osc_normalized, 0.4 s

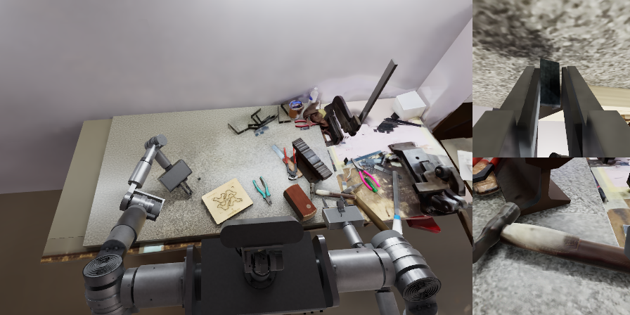R 360 -416 85, 91 1 -41, 2 -100 2, 80. L 482 275 26, -50 -49 -71, 70 -71 0, 10. Camera -95 45 1246, 53 -2 -85, -7 -100 -2

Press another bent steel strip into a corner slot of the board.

[0.000, 0.000, 0.000, 0.000, 0.000, 0.000, -1.00, 0.000, -0.003, -0.021, 0.000, 0.000, 0.000, 1.00]
